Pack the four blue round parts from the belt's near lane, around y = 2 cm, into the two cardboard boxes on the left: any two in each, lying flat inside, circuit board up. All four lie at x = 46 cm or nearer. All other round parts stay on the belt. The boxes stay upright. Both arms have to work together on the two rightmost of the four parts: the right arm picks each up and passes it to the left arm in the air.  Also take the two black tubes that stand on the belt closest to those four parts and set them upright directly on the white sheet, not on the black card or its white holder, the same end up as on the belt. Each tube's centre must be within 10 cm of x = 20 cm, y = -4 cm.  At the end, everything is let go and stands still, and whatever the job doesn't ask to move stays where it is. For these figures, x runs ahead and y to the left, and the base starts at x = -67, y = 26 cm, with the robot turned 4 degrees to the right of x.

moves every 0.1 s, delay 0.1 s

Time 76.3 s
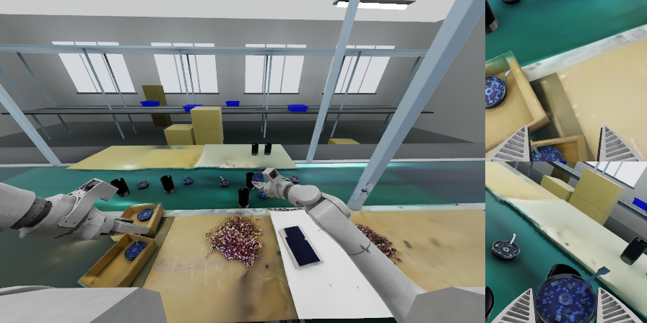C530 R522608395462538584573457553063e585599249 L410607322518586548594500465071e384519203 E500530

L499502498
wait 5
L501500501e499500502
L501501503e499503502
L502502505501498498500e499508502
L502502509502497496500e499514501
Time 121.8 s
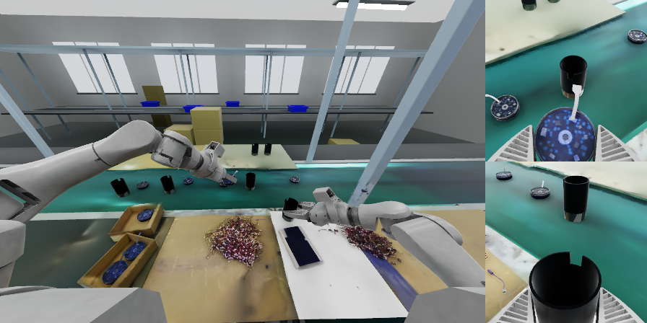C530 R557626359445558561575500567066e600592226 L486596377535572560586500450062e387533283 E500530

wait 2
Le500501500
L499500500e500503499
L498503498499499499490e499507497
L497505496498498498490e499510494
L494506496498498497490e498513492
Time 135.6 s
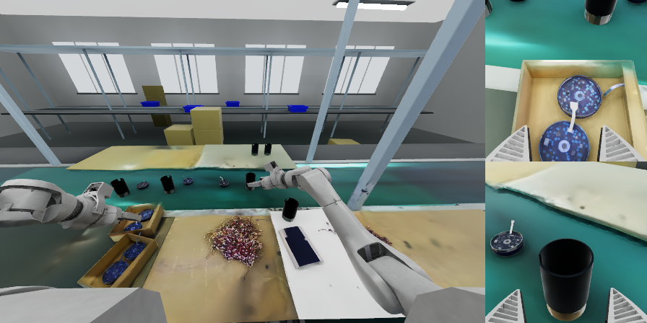C530 R519626410451558565580500560087e573594277 L381623340491585551598500518071e380530219 E500530

R498499506 L500491502
R498499505 L501492496
R497500506 L501490491
R496501507 L502491488
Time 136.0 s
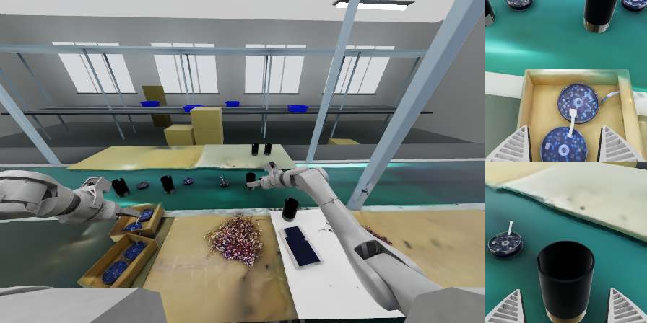C530 R518627412451558565580500560087e572593278 L381618341491585552598500518071e380529219 E500530

R497500507 L502493487e501491491
R497500506 L502493488e501489492
R498500506 L504497488
R498500505 L503496490
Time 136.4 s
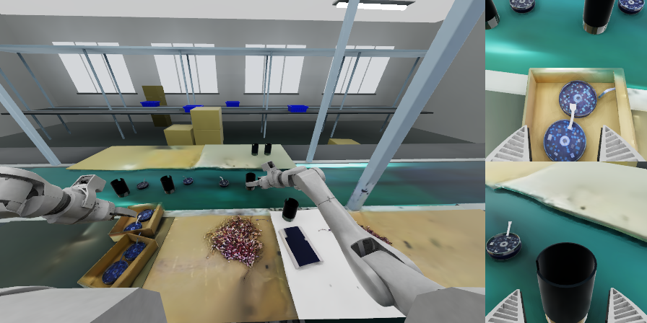C530 R516628414451558565580500560087e571593279 L382613337491585552598500518071e380527215 E500530

R498499505 L501496491
R498499505 L501496491
R499498504 L501498493e501491496
R498499504 L501499494e501489497
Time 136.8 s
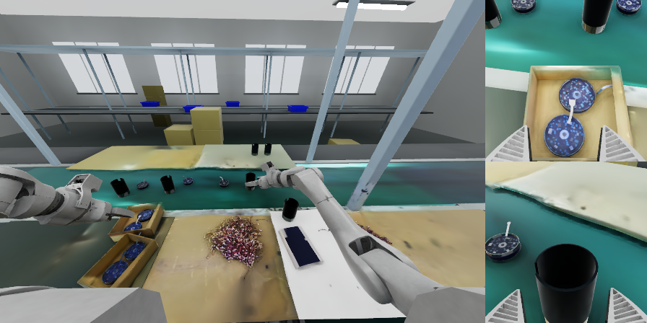C530 R516629415451558565580500560087e570593280 L382611335491585552598500518071e381526213 E500530

R498500505 L502500494
R498500505 L502498494
R498499505 L502497495
R498499504 L501498494
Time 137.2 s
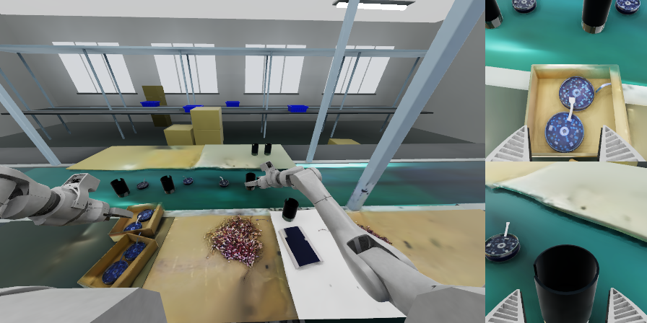C530 R515629416451558565580500560087e569592280 L382609333491585552598500518071e381524211 E500530

R499499504 L501498494
R499499505 L501498494e501490497
R498499505 L501498494e501488497
R498499504 L502501494
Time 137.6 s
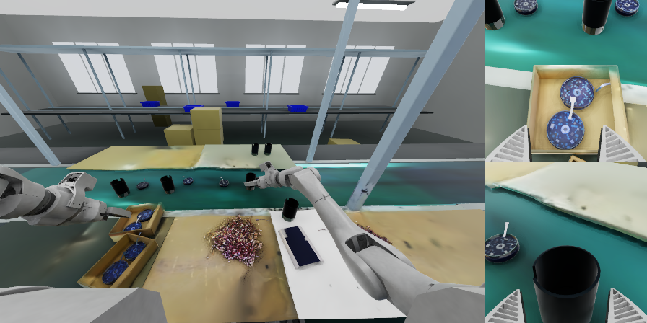C530 R514630417451558565580500560087e569592281 L382608332491585552598500518072e382522210 E500530

R498499504 L502500495
R499499504 L502498496
R499499505501499500500 L502497495
R498499505 L501498495
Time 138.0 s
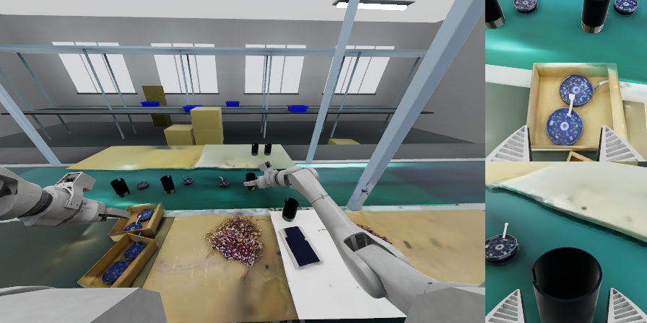C530 R513630417451558565580500560087e568592282 L383607331491585552598500518072e382521209 E500530

R499499504 L501499495e501490497
R499498503 L501500496e501491498
R499498502 L501503496
R499498501 L500502498
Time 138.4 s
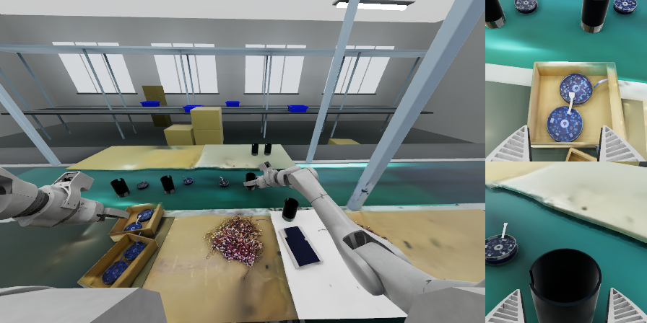C530 R513631418451558565580500560087e568591282 L383606330491585551598500517072e382519208 E500530

R500498501 L501502499
R500498501
hold
hold
hold
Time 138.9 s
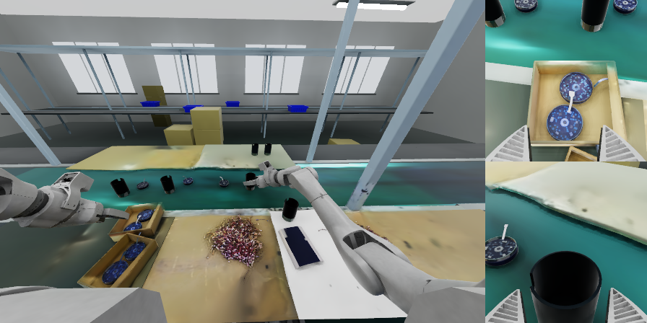C530 R513630419451557565580500560087e568591282 L383606329491585551598500517072e382519208 E500530

hold
hold
R500501500500500500460
R500501500500500500460
R500501500500500500460
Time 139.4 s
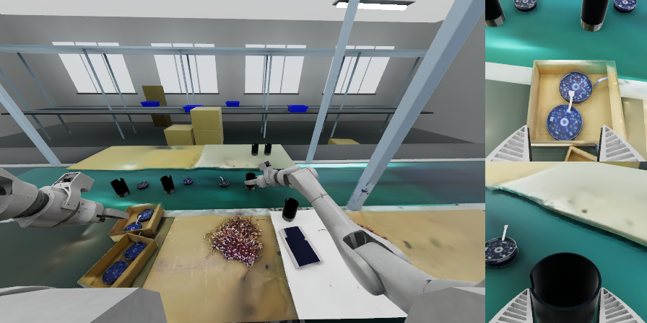C530 R513630419450557566580500560068e568591282 L383606329491586551598500517072e382519208 E500530

R500501500500500500460
R500501500500500500460
R500501500500500500460
hold
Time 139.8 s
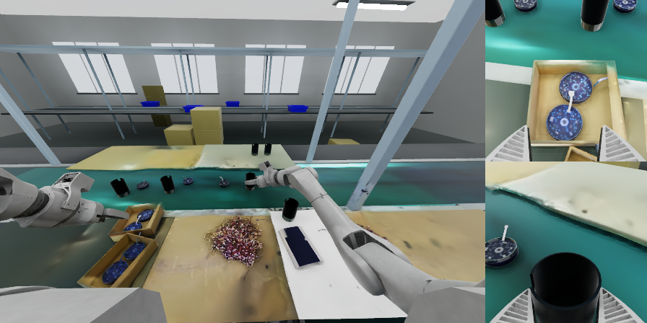C530 R513630419450557566580500561066e568591282 L383606329491586551598500517072e382519208 E500530

hold
R500491500
R500481500
R513468490502500502490
R525460480505500504490
R532468470506500504490
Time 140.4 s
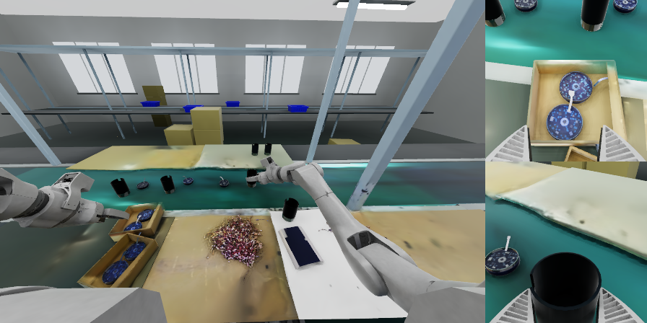C530 R516620417450554567580499560066e571592280 L383606329491586551598500517072e382519208 E500530

R533474465505500505490
R533475464505500505490
R532474464506499505490
R516486477504499503490
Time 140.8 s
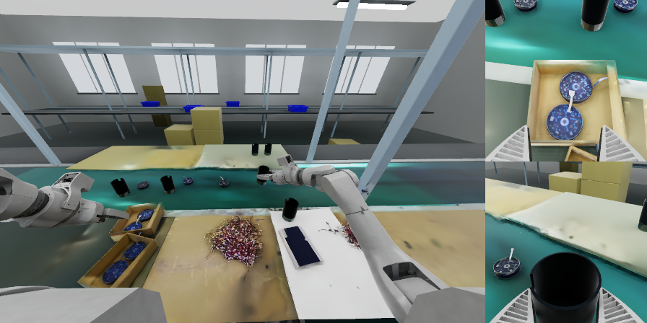C530 R531607405447545572581499559066e580596268 L383606329491586551598500517072e382519208 E500530

R502499490
R497499497
R498497499
R498497499
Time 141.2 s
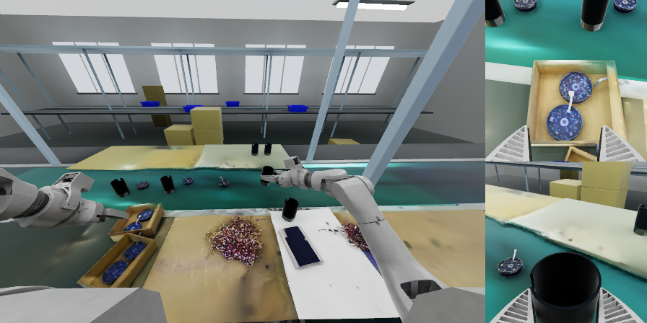C530 R534606401446543573580499560066e583597262 L383606329491586551598500517072e382519208 E500530

R498497499
R499498500
hold
hold
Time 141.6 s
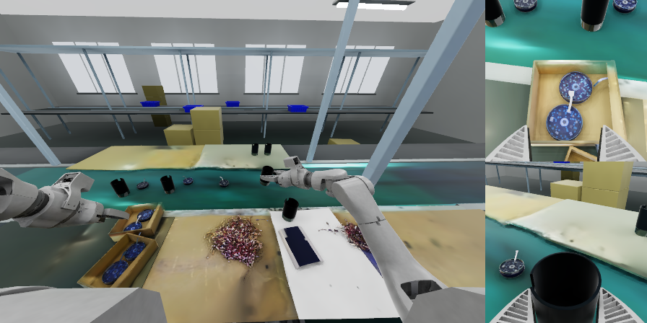C530 R533605400446542573580499560066e584597262 L383606329491586551598500517072e382519208 E500530

hold
R506501497499500500490e503499499
R522504490498501501490e510499491
R542508478496502501490e519499480
R558511466494503500490e527497470
R566510454493503498490e533493463
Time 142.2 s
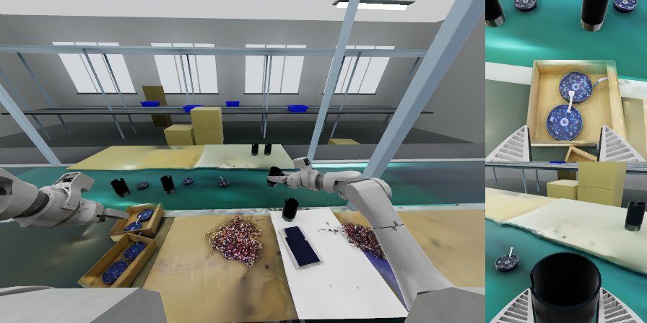C530 R546605395447543573581502558066e589597257 L383606329491586551598500517072e382519208 E500530

R566507446493502497490e536489458
R559501441494500496490e536484456
R548496441494498494490e535480459
R535493444494497494490e533477464
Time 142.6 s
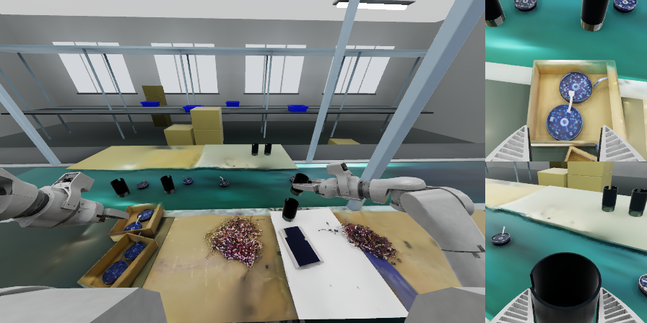C530 R573602376451549572583502556066e602592242 L383606329491586551598500517072e382519208 E500530

R523492452494496494490e527477471
R514495461495496495490e521481479
R506498475496497497490e512488487
R501503489497499499490e505495495
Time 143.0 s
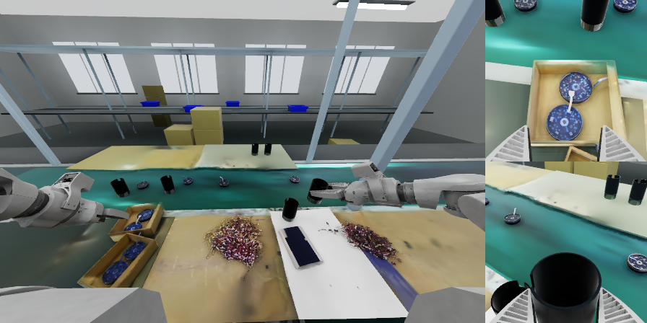C530 R582597359451556567581500559066e612584232 L383606329491586551598500517072e382519208 E500530

R500503496
R500502499
R500502499
hold
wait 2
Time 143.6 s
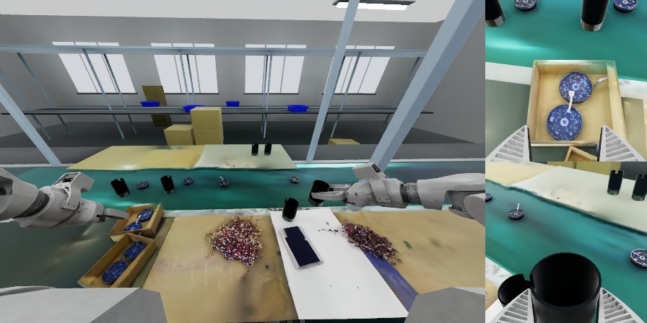C530 R582598357451557566580500560066e613583230 L383606329491586551598500517072e382519208 E500530

hold
hold
R500506500
R500512500
R501516501
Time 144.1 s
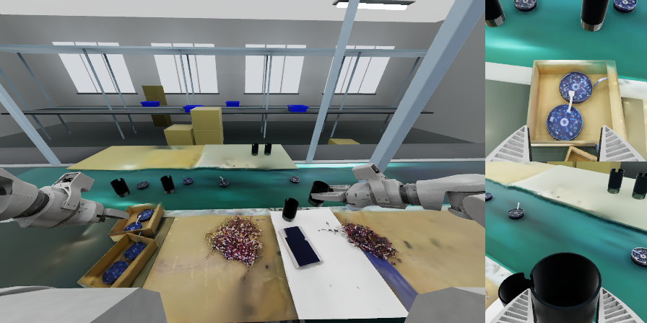C530 R582599357451557565580501560066e613583230 L383606329491586551598500517072e382519208 E500530

R502516501
R502512501
R501512501
R501514501
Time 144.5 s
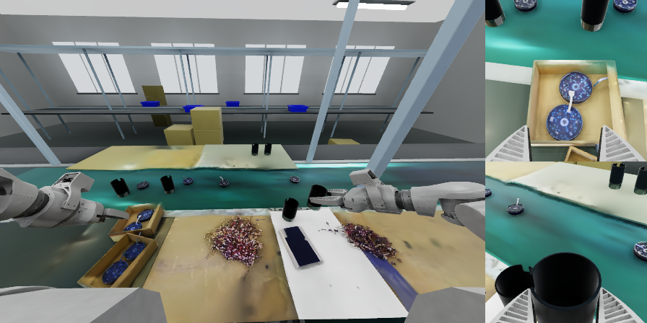C530 R582604357451557565580501560066e611584228 L383606329491586551598500517072e382519208 E500530

R502515501
R502516501
R502516501
R501516500
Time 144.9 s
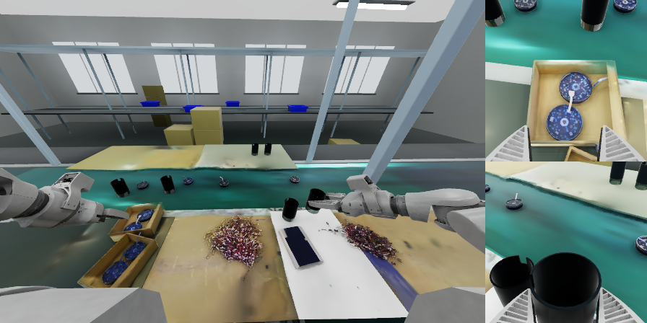C530 R582610357451557565580501560066e609585226 L383606329491586551598500517072e382519208 E500530

R501515500
R502509500
R502508501
R501510501
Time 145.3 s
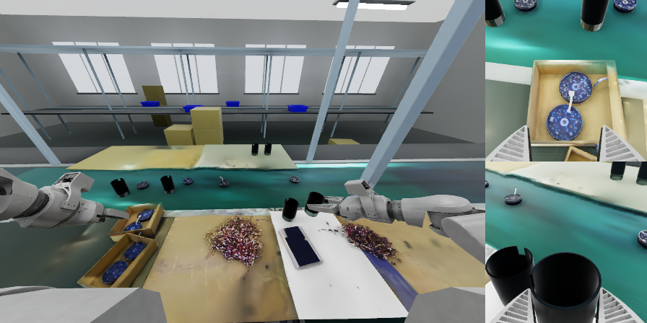C530 R582614357451557565580501560066e608586224 L383606329491586551598500517072e382519208 E500530

R501512501
R502511501
R502509501
R501508500
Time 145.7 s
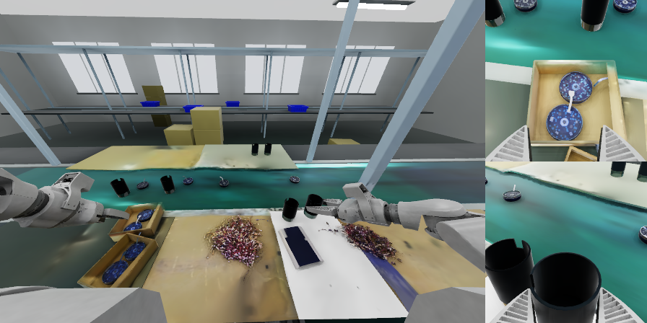C530 R582618357451557565580501560066e607587223 L383606329491586551598500517072e382519208 E500530

R501508500
R501508500
R502507501
R501506501
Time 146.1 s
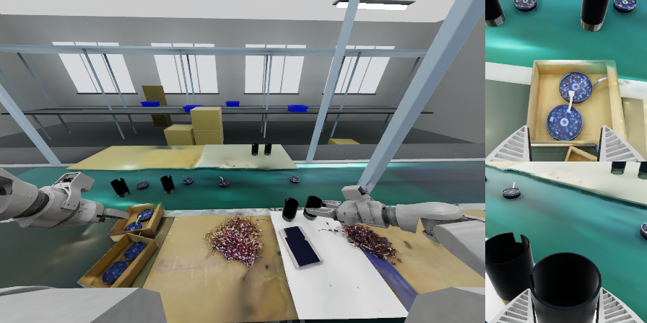C530 R581621357451557565580501560066e606587222 L383606329491586551598500517072e382519208 E500530

R501506501
R501506500
R502506500
R501504500
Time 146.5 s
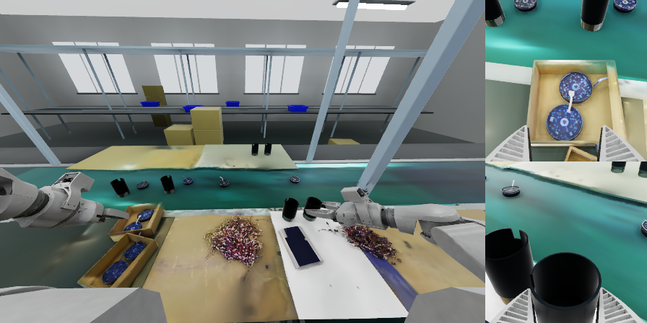C530 R582623357451557565580501560066e606587222 L383606329491586551598500517072e382519208 E500530

R501504501
R501506501
R501506501
R501505501
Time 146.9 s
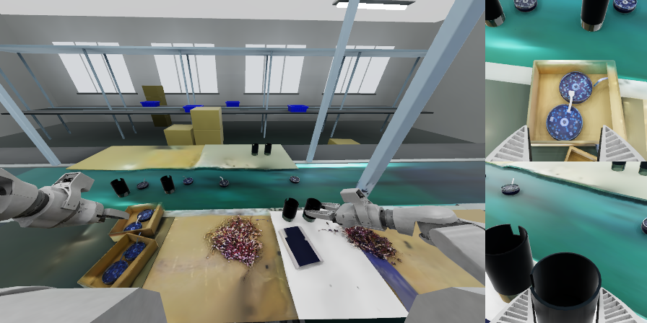C530 R581624357451557565580501560066e605587222 L383606329491586551598500517072e382519208 E500530

R501506501
R501505500
R501503500
R502502500
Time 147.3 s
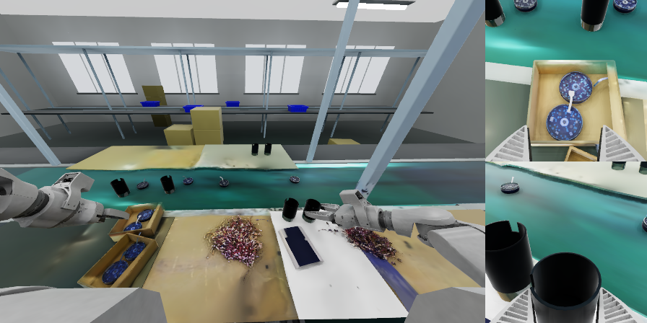C530 R581626358451557565580501560066e605588221 L383606329491586551598500517072e382519208 E500530

R502502500
R501502500
R501502500
R501502500
R501502500
R501502500
R501502500500500499523
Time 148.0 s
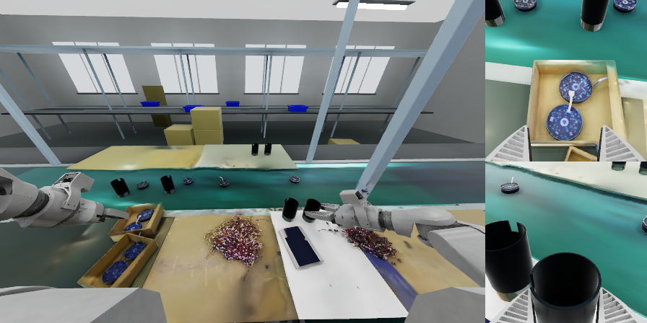C530 R582626358451557566580501560066e605588221 L383606329491586551598500517072e382519208 E500530

R501502500500500499523
R501502500500500499521
hold
hold
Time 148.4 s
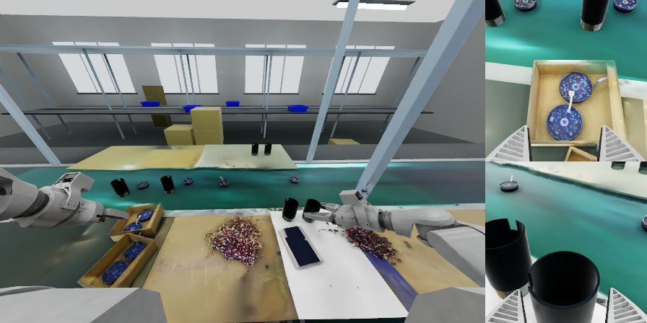C530 R582626358451558566580500560087e605588221 L383606329491586551598500517072e382519208 E500530

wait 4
R503497495
R506494491
R508492489
R507492489
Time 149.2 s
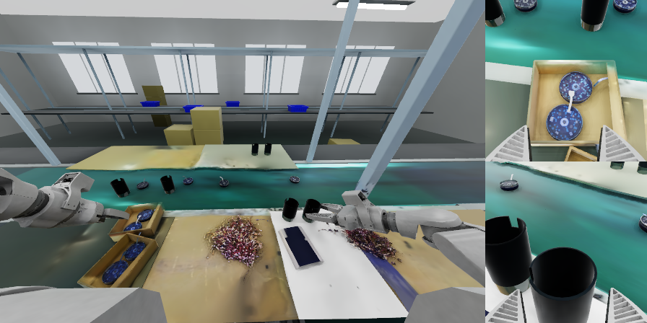C530 R584625356452558566580499560087e605587220 L383606329491586551598500517072e382519208 E500530

R504494492
R503494492
R505492491
R506492489
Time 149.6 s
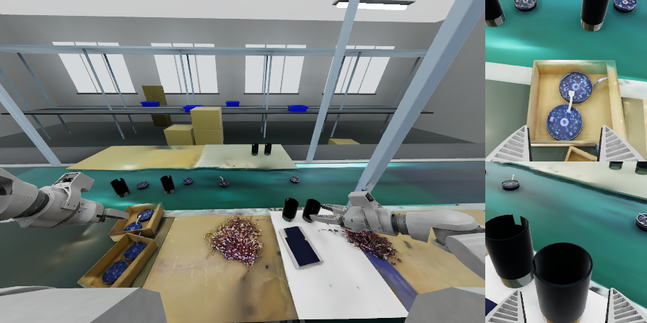C530 R586623352452558566580499560087e606586217 L383606329491586551598500517072e382519208 E500530

R506492488
R506492488
R506492489
R506492489
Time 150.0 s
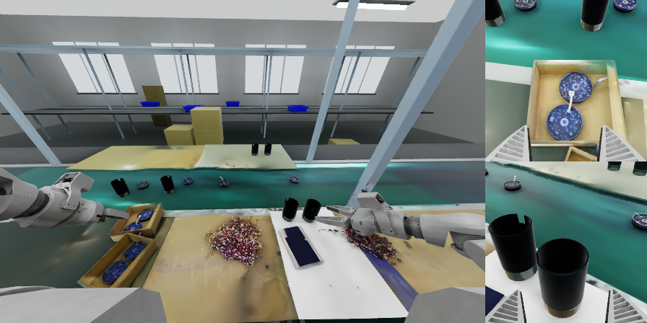C530 R589621348452558566580499560087e606584214 L383606329491586551598500517072e382519208 E500530

R505493491
R501480495
R499466498
R498468499
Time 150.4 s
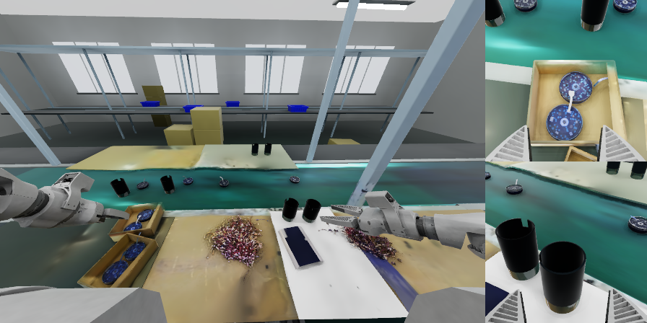C530 R592615345452558566580499560087e607583212 L383606329491586551598500517072e382519208 E500530

R498472501
R499483501
R499492501e505496500
R499497500e503496499
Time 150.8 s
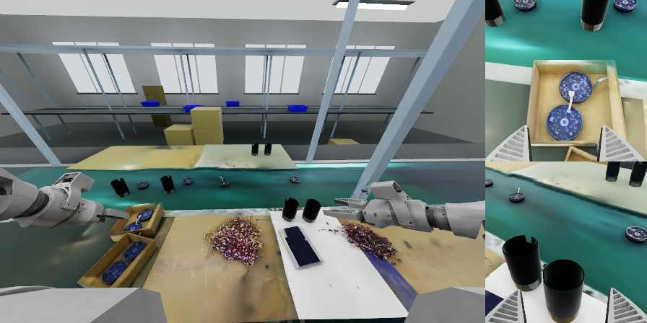C530 R591606345452558566580499560087e610581214 L383606329491586551598500517072e382519208 E500530

hold
R501498500
R501498501
R500498500
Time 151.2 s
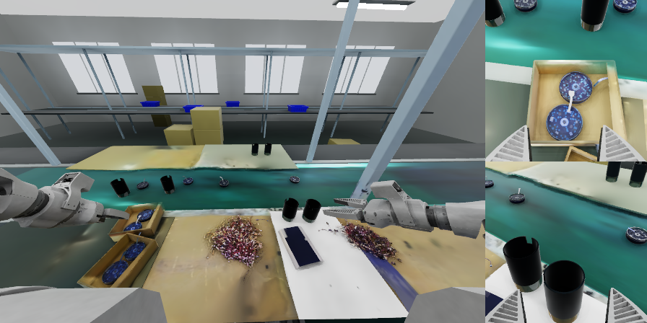C530 R591606345452558566580499560087e611580214 L383606329491586551598500517072e382519208 E500530

hold
hold
hold
hold
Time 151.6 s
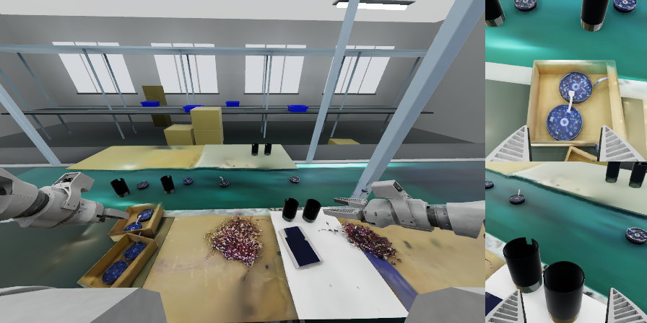C530 R591606345451558566580500560087e611580214 L383606329491586551598500517072e382519208 E500530

hold
hold
hold
hold
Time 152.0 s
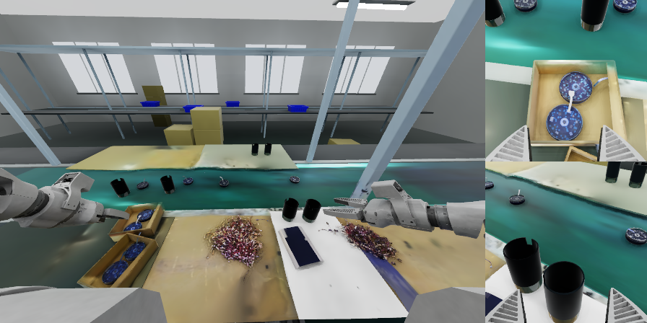C530 R591606345451558566580500560087e611580214 L383606329491586551598500517072e382519208 E500530

hold
hold
hold
hold
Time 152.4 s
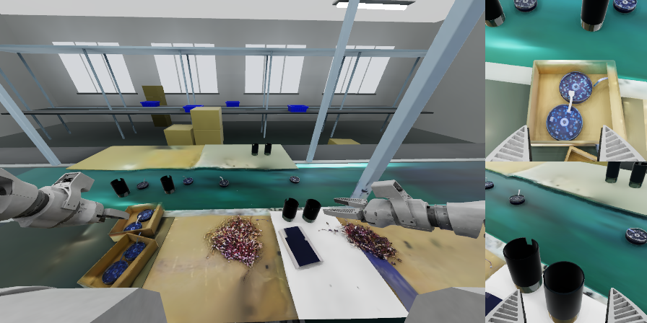C530 R591606345451558566580500560087e611580214 L383606329491586551598500517072e382519208 E500530

hold
hold
hold
hold
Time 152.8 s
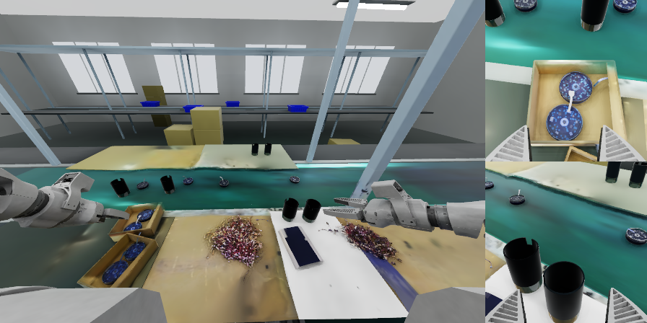C530 R591606345451558566580500560087e611580214 L383606329491586551598500517072e382519208 E500530

done
